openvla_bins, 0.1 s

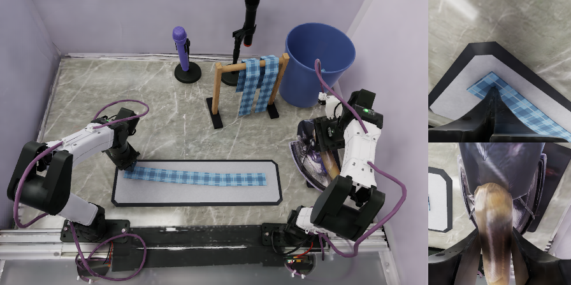R 341 11 963, -15 10 98, 97 -17 16, 37. L -285 84 1031, -17 36 92, 73 -58 36, 0. Camera 980, 6 -49 -87

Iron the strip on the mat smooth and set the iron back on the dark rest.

136 125 131 127 134 138 0 128 128 128 128 128 128 0
